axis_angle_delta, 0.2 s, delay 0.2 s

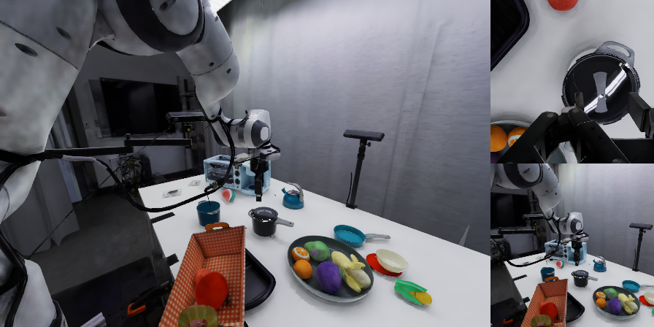R 611 187 173, 0 -1 -100, 71 70 -1, 49. Camera 166 -324 497, 57 78 -26, 80 -60 -3

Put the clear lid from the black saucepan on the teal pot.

position: 1.8 -1.0 -4.2; rotation: 0.12 0.02 0.99 4.0; gripper: 4.1
